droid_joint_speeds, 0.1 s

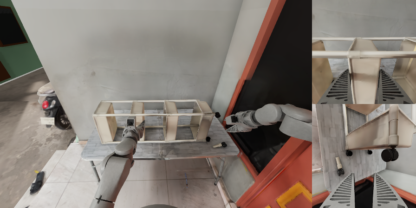R joints -39 -79 -23 -107 -10 -22 41, 619 -431 198, 64 0 -77, 77 -2 64, 54. L joints 59 -3 12 -114 1 35 12, 652 134 197, 94 -1 -34, -1 -100 0, 82. Base. Camera 41 24 733, 84 -2 -55, -1 -100 1

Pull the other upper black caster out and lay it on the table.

[-0.41, -0.13, 0.72, -0.56, -0.01, -0.36, 0.17, 0.54, 0.00, 0.00, 0.00, 0.00, 0.00, 0.00, 0.00, 0.65, 0.000, 0.000, 0.00]
